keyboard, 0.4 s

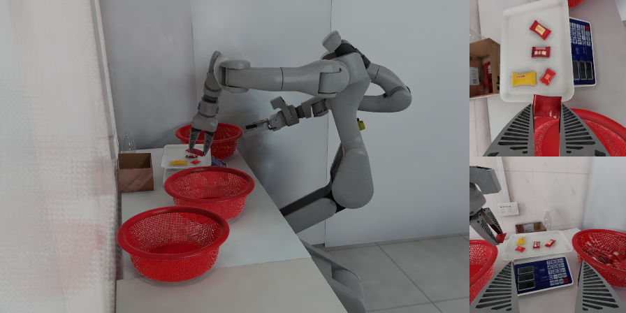R 53 646 2102, -92 38 10, 11 1 99, 119. L -153 680 1931, -24 96 17, 97 24 2, 50. Camera 868, 0 34 94, 100 0 0

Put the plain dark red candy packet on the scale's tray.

L> a34 r1 w49 i4 q7 j2 x5
